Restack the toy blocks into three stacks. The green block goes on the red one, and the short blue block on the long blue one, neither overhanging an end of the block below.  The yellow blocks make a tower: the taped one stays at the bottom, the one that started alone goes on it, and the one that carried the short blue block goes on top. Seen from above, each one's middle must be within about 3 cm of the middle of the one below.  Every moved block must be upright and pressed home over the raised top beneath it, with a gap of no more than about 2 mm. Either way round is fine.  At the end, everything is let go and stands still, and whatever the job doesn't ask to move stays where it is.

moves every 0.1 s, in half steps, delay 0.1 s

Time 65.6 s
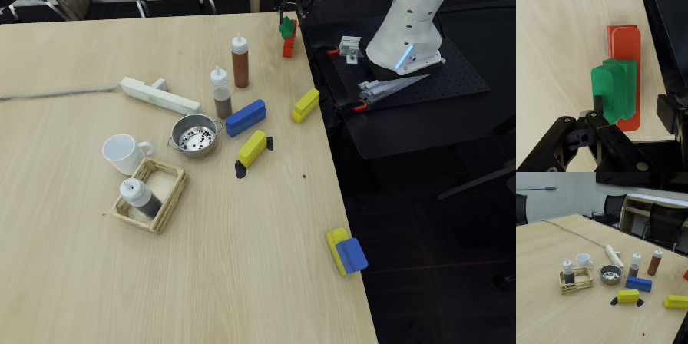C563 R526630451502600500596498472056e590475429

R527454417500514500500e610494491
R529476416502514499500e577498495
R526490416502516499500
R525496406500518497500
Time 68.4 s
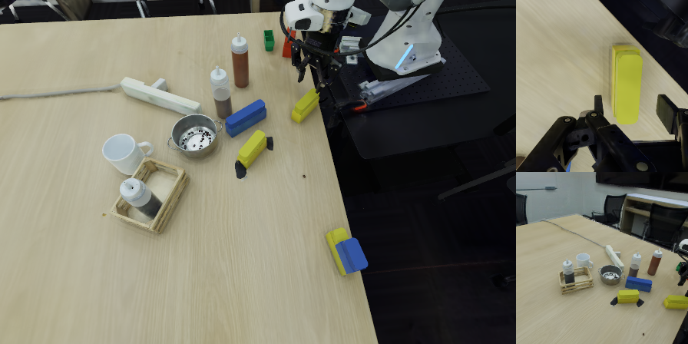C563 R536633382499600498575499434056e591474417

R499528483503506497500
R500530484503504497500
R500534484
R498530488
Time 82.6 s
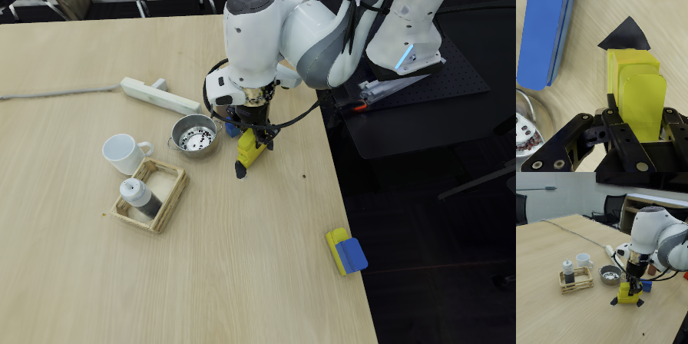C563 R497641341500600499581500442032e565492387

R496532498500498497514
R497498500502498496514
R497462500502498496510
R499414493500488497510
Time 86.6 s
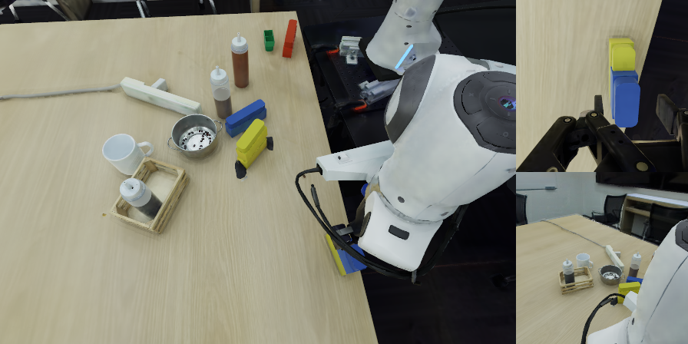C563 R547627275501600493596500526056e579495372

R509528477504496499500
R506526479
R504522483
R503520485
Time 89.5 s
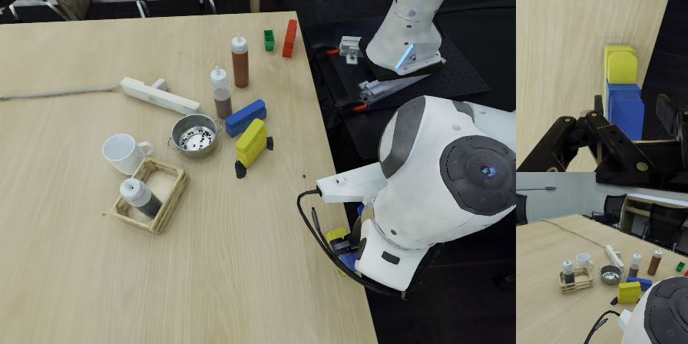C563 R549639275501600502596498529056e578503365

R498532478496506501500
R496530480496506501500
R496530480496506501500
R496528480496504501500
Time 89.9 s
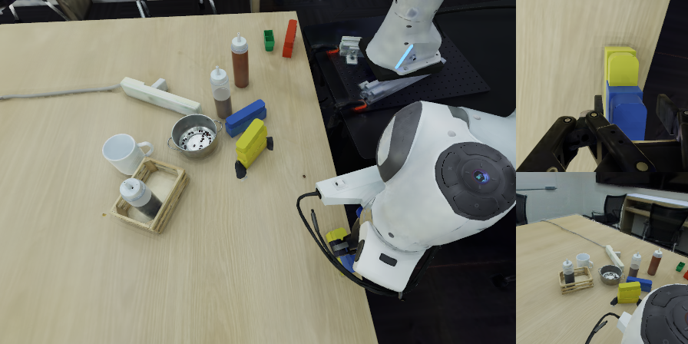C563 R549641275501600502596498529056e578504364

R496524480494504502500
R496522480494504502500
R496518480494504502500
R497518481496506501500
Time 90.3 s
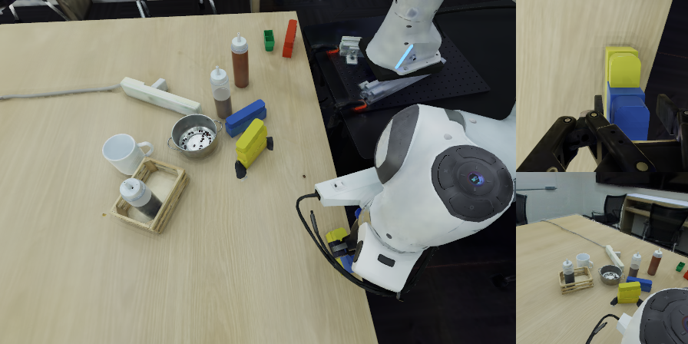C563 R549642275501600502596499529056e577505364

R496516483496506501500
R496516483496506501500
R497516484
R498512488
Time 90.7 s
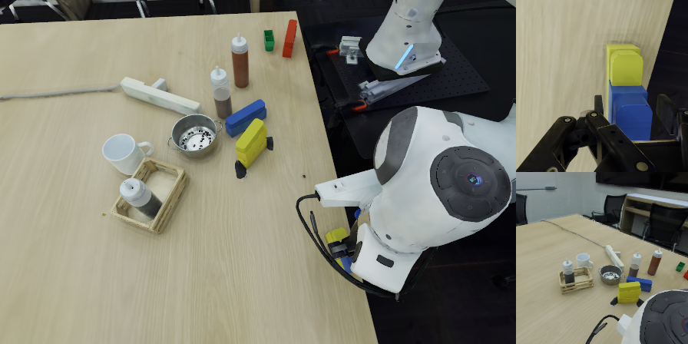C563 R549643274501600500596499527056e577505363

R499508493
R499502496
hold
R500494500
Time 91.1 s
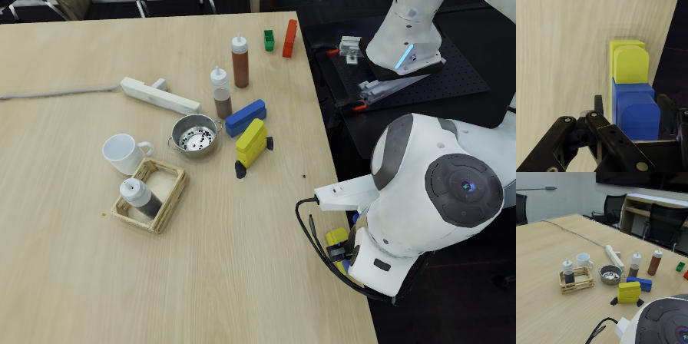C563 R549645273500600500596500526056e577507362

R501496502
R501496504
R501496504
R501496504
R501496504
R501496504
R501496504
R501496504500500500460
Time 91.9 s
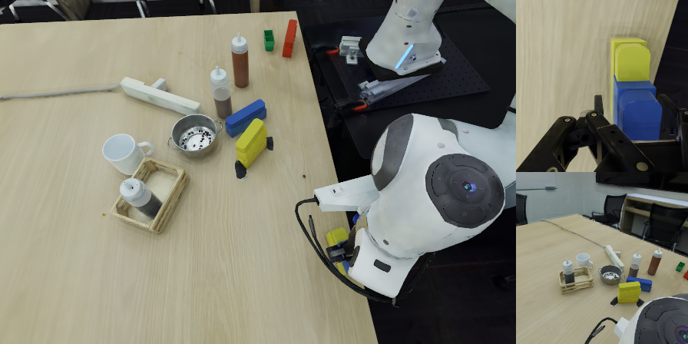C563 R549645272500600500596500527056e577507362

R501496504500500500460
R501496504500500500460
R501496504500500500461
R501498504500500500468
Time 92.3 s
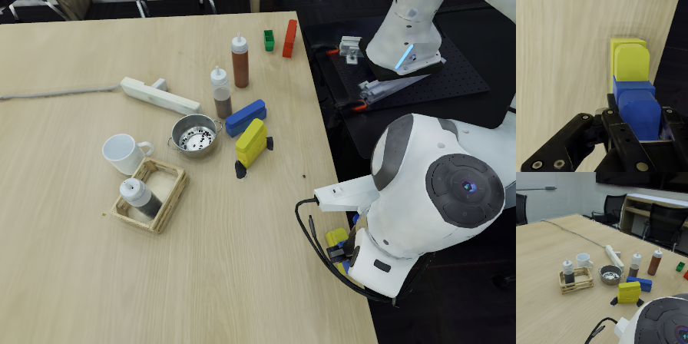C563 R549645272500600500596500527032e577507362

R501498504500500500468
R502498506500500500468
R502498506
R502498506
R501498504
R503498503
R496470508500504500490
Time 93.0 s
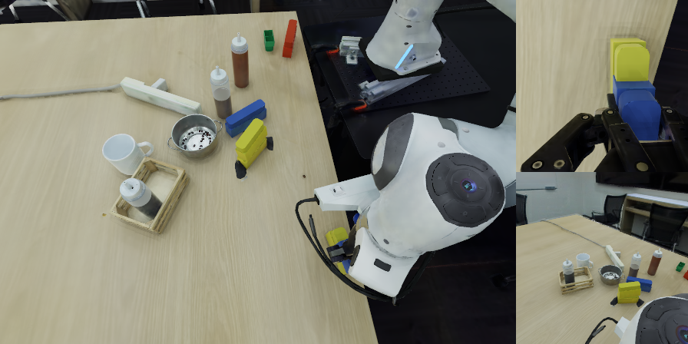C563 R549645273500600500596500527032e577506363

R490444513500510500490
R473432533500518500490
R460430555502524499490
R451436569502528499490
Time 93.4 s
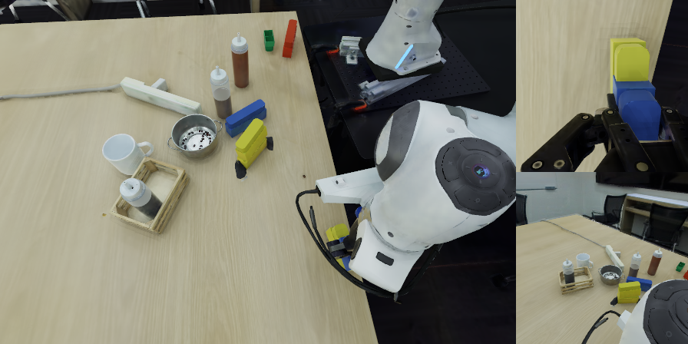C563 R546637275499600499598501520032e578502366

R465458558502522496490
R468468561501522494490
R468474561501524494490
R461474566499528493490
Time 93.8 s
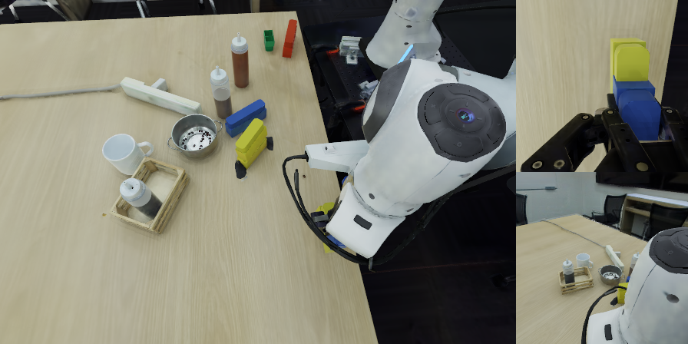C563 R538631285498600500600502509032e578496373

R469478550498522494490
R467474551498524494490
R463474552496526495490
R458472559496530495490
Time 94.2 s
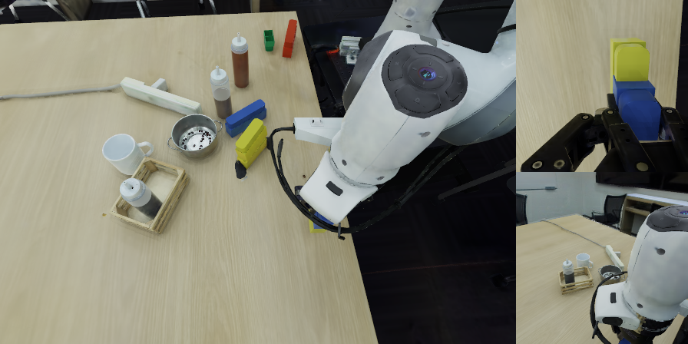C563 R531628294498600501600502498032e577492378

R468476545496522495490
R466474547495524494490
R462472548495526494490
R455470556495528494490
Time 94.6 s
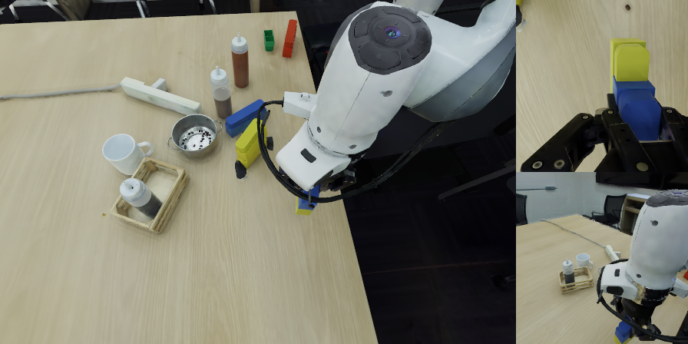C563 R524625303498600501599502486032e577489382

R465476542496522495490
R465474545496524495490
R463472546496526495490
R457470554496528495490
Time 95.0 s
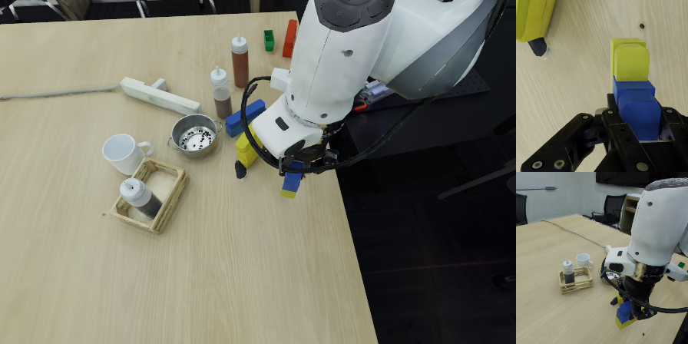C563 R517622312498600501597502475032e577486387

R467474541496522495490
R465472545495524494490
R462470548495526494490
R455468556495528494490
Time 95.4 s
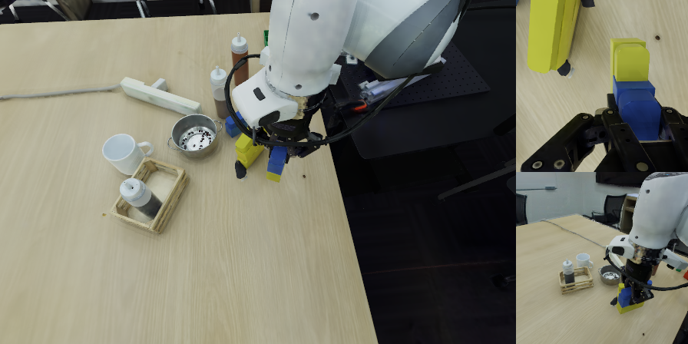C563 R510619321498600501593503464032e577484391

R465472542496522495490
R463474544496522495490
R464478541496524495490
R464480541495524494490
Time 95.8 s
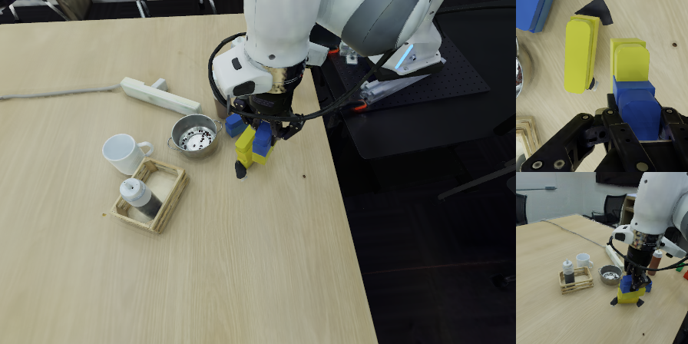C563 R503616330498600502589503454032e577483394

R472482529493518495490
R477488522493516495490
R482492515495512497490
R483496511495512497490
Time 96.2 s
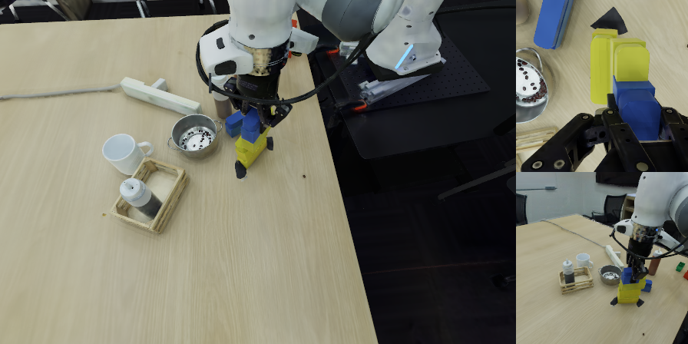C563 R499615336498600501585502447032e576482396

R482498510495510497490
R484498506495510497490
R486496499495508497490
R488500495495506497490
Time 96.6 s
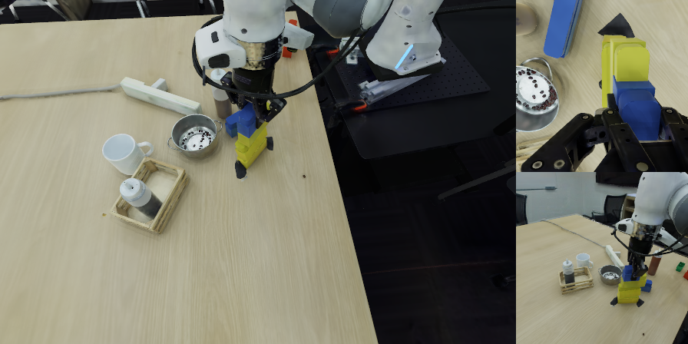C563 R497616340498600502583502444032e576482397

R489506491495504497490
R489510491495504497490
R489514491493504498490
R487512487493502498490
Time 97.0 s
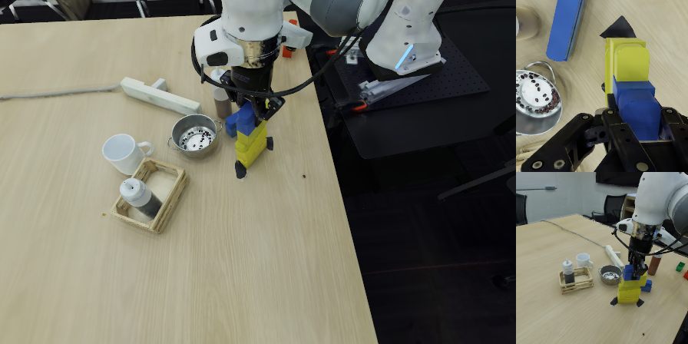C563 R497616341499600502582502443032e576482397

R486510486493502498490
R483508483493502498490
R485508482493500498490
R485508482494500499490
R485508482494500499490
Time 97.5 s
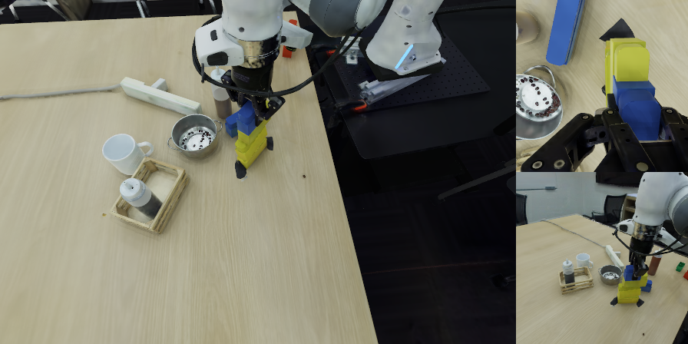C563 R497617341499600502581501442032e575482397

R485508482
R486508486
R485506489
R488504492
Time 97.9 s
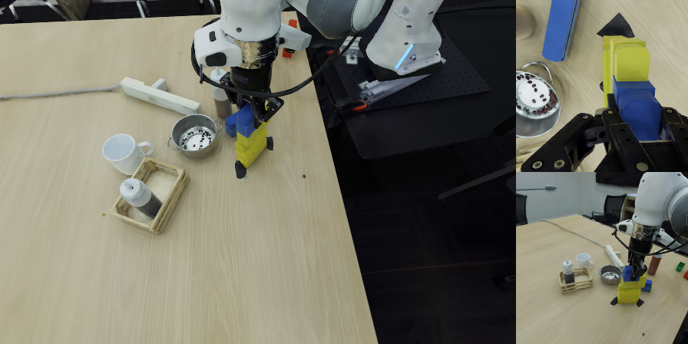C563 R496617340500600499581500442032e575483397

R492502494
R496500498
hold
R503496503
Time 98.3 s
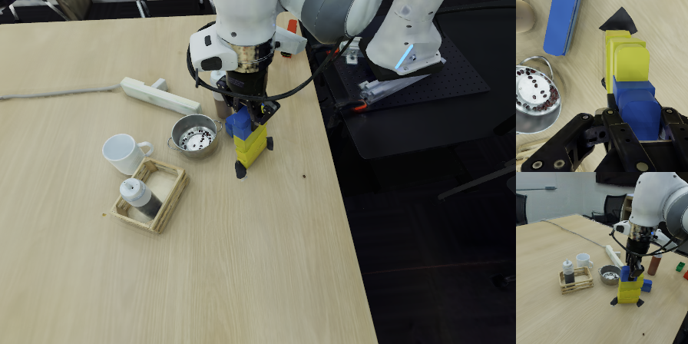C563 R495618339499600499582500442032e574484396

R504496502
R504496502
R504496502
R504496502
R504496502
R504496502
R504496502
R504498505499500498490
R502502506496500498490
R502506506
R502508506
R504514505
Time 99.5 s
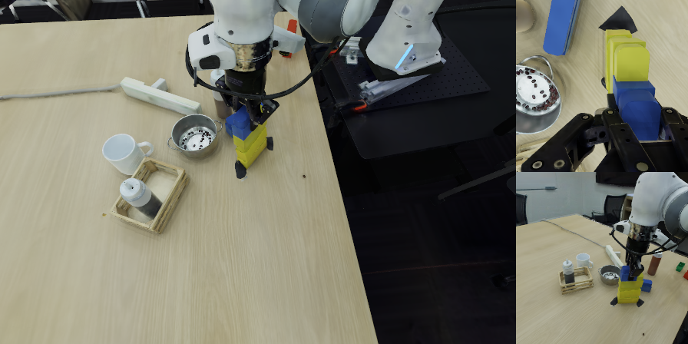C563 R494618339500600498582499442032e573484396

R506520501
R506526501
R506530501
R504534502
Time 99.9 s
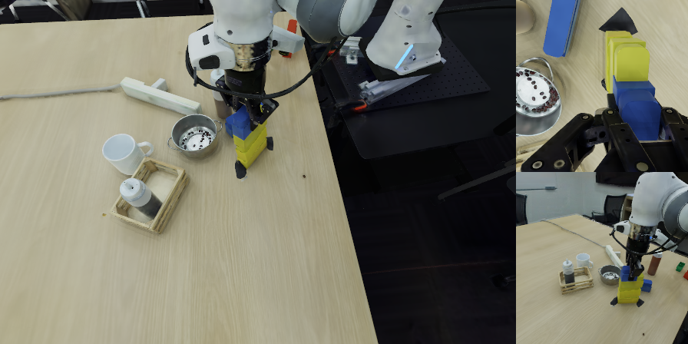C563 R495619339501600498582498442032e573484395

R503536500
R503538500
R503538500
R504538499
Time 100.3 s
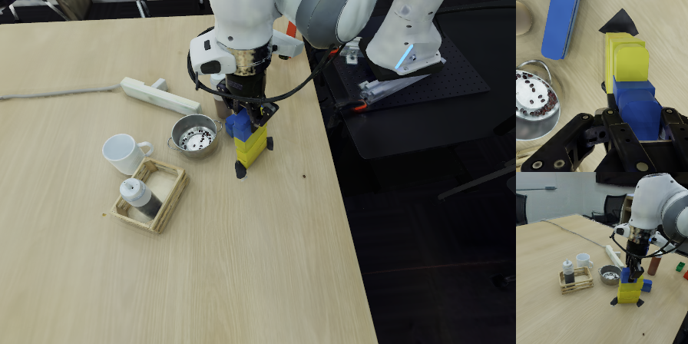C563 R495621339501600498582498442032e572485394

R506538501
R504538502
R503536503
R503530503
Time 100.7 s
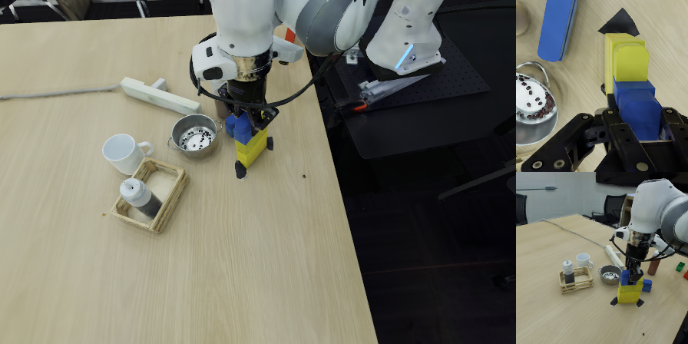C563 R495624339501600498582498442032e571485393

R504526502
R504524502
R504520502
R504520502
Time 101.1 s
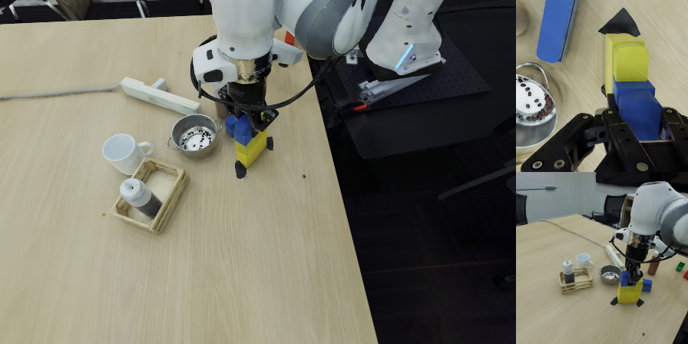C563 R495625339501600498582498442032e571486393

R504518502
R503516503
R504514502
R504514502
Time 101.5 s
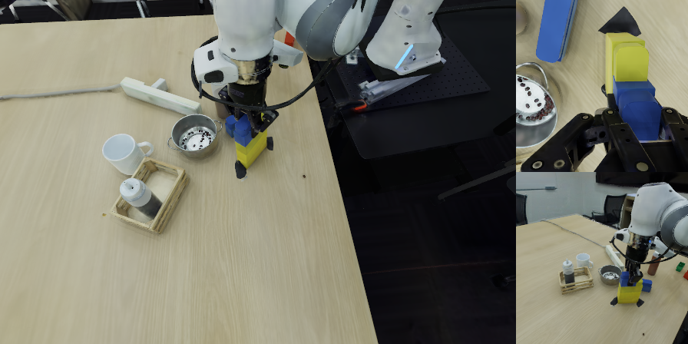C563 R495626339500600498582498442032e571486393

R504514502
R504514502
R504514502
R504514502
R504514502
R504514502
R504514502
R505514503
R501504502
R499494498
R499482498
R499470498
R500452500
R500436500
R501438502
R501442502
R501452504
